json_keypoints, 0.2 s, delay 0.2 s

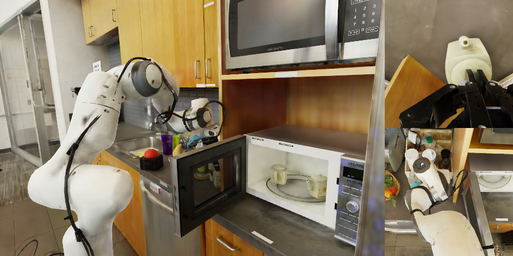R 683 87 89, 14 -19 -97, 82 57 0, 9. Camera -231 -559 504, 74 65 -19, 65 -76 -4
{"arm": {"points": [666.0, 110.5, 205.4, 670.5, 79.0, 88.8, 694.6, 95.5, 88.9]}}

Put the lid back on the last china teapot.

{"arm": {"points": [665.8, 110.8, 205.9, 659.6, 71.8, 89.5, 703.5, 102.0, 89.2]}}
